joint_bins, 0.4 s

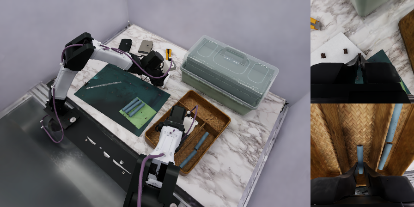R joints 19 73 34 -34 11 22, 200 -253 34, 31 -9 -95, -9 -99 7, 17. L joints -34 128 87 -6 -1 -2, 458 9 26, 58 -36 -73, -52 -85 0, 4. Camera -58 -349 831, 41 32 -85, 62 -79 0

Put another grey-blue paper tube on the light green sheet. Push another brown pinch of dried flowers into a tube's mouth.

120 97 163 84 110 104 28 126 122 159 71 122 178 1
